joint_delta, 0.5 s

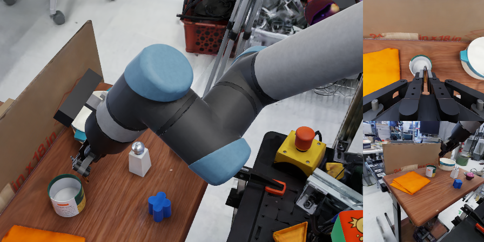R joints -189 -66 113 -169 -82 -12, 671 58 150, 53 5 -85, 8 -100 0, 5. Camera 330 418 764, 27 -61 -74, -92 -40 0

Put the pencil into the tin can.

R506513492487499499495
